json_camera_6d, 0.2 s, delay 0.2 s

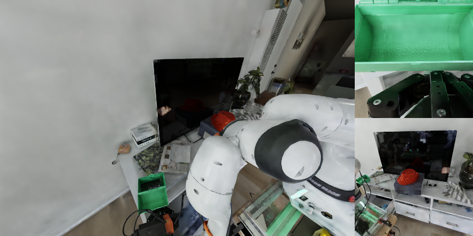R -94 440 569, -28 -17 95, 96 -11 26, 0. Camera 1157, 4 -85 -53
{"arm": {"position": [-0.094, 0.440, 0.569], "rotation": [-0.056, -0.980, -0.189, 0.959, -0.105, 0.262], "gripper": 0.000}}

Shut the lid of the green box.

{"arm": {"position": [-0.084, 0.422, 0.528], "rotation": [-0.093, -0.989, -0.115, 0.959, -0.120, 0.255], "gripper": 0.000}}
